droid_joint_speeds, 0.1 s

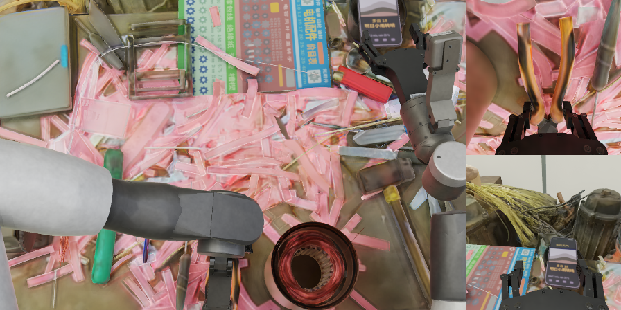R joints 2 9 0 -100 8 26 6, 574 -233 182, 96 13 -26, 13 -99 -2, 72. L joints -91 16 129 -108 13 -2 -54, 262 43 35, 0 0 -100, 15 99 0, 42. Camera 156 36 1020, 26 -1 -97, -4 -100 0

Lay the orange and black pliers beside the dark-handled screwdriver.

[0.00, 0.00, 0.00, 0.00, 0.00, 0.00, 0.00, 0.00, 0.07, -0.03, 0.04, 0.05, 0.05, 0.02, 0.04, 1.00]
